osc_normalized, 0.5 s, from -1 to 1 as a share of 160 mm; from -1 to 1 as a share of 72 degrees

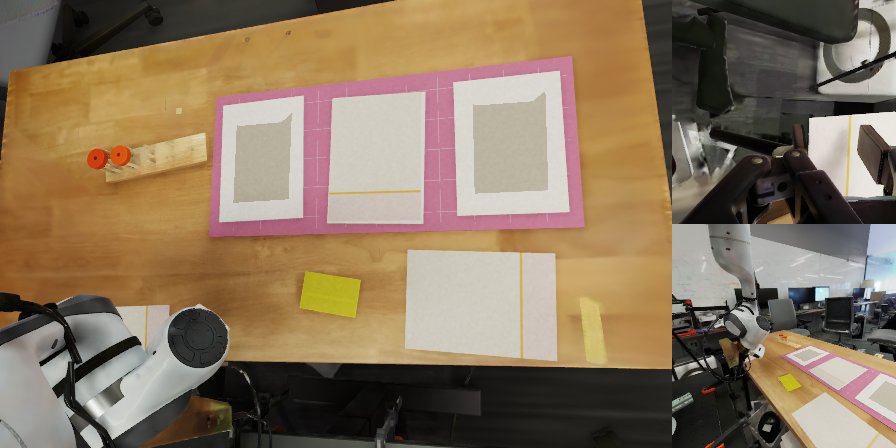R 263 307 8, -32 64 -69, -7 71 70, 37. Camera 425 -196 706, 15 26 -95, 2 -96 -26

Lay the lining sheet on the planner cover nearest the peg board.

[-0.002, -0.001, -0.001, -0.002, -0.003, -0.003, 0.15]
